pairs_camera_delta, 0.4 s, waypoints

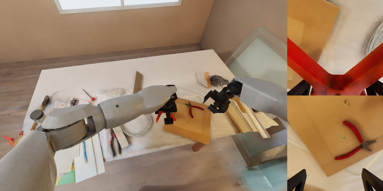R 385 65 818, -19 53 82, -70 -66 27, 80. L 118 94 832, -1 49 87, -100 7 -5, 73. Base. Head 0 53. Camera 816, 0 -60 -80

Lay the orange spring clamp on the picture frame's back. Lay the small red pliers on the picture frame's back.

R: position x=+23 y=+4 z=-13 rotation rx=-1.8 ry=+3.1 rz=+11.1 grip=+1 | L: position x=+49 y=-1 z=+5 rotation rx=-0.2 ry=-0.1 rz=-0.1 grip=-41 | base forward=+0 left=+0 turn_left=+0.2
